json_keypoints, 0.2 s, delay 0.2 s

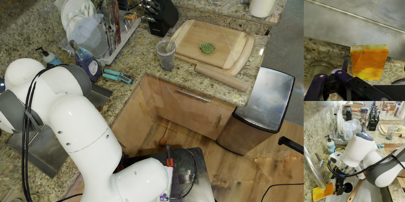R 458 602 206, 12 48 -87, -97 25 0, 89. Camera -30 -154 983, 49 7 -87, -12 -98 -15
{"arm": {"points": [443.7, 544.7, 310.9, 510.9, 588.1, 206.3, 405.9, 615.6, 206.6]}}

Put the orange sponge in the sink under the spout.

{"arm": {"points": [462.3, 573.8, 282.5, 527.1, 621.6, 178.3, 420.7, 643.5, 178.8]}}
